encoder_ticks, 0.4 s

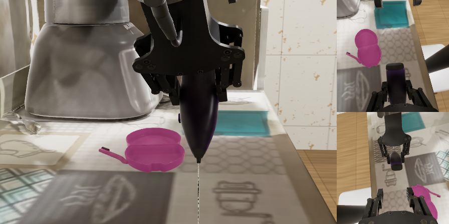R joints 97 44 -112 -99 77 22 35, 395 18 197, -3 76 -65, 98 -9 -15, 44. L joints -87 54 108 -87 -52 10 -61, 403 132 114, -14 -67 -73, -99 7 12, 35. Camera 395 535 208, 8 -96 -27, -100 -8 -1
3153,2552,775,926,2927,2296,2442,44,1053,2659,3272,1063,1461,2164,1351,35

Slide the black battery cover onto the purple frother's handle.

3169,2689,819,912,2845,2323,2571,45,997,2662,3338,963,1605,2340,1427,0
